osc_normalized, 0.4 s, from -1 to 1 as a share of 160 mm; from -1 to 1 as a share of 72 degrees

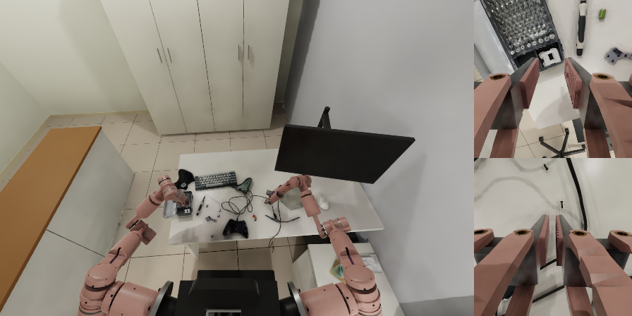R 544 -210 39, 14 32 -94, 90 -43 -1, 7. L 474 297 135, 12 -3 -99, -25 -97 0, 28. Camera -53 -36 1205, 64 2 -77, 1 -100 -1

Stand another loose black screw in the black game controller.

[0.051, 0.039, -0.019, 0.006, -0.006, 0.020, 0.86, 0.000, 0.000, 0.000, 0.000, 0.000, 0.000, 0.31]
